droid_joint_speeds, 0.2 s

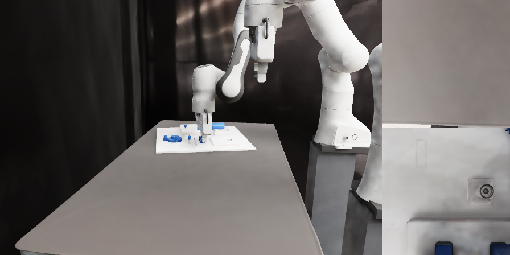R joints 8 30 1 -131 0 161 40, 512 -171 32, -1 1 -100, 25 -97 -1, 17. L joints 1 -38 0 -159 -1 121 45, 331 255 315, 1 -2 -100, 3 -100 2, 78. Camera 381 1052 374, 14 -96 -23, -99 -15 0

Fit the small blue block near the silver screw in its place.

[0.00, -0.06, 0.00, -0.02, 0.00, -0.04, 0.00, 0.75, 0.00, 0.00, 0.00, 0.00, 0.00, 0.00, 0.00, 0.00]
